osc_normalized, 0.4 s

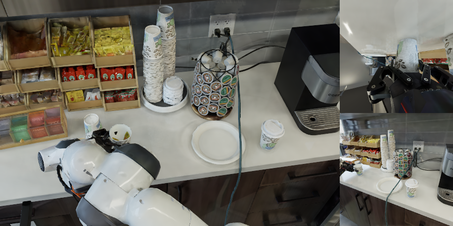R 653 160 68, 38 -83 -40, 91 42 -1, 80. Camera -189 200 1138, 64 -18 -74, -27 -96 0

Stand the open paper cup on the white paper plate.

[-0.001, -0.001, 0.001, 0.007, 0.000, 0.001, -0.81]
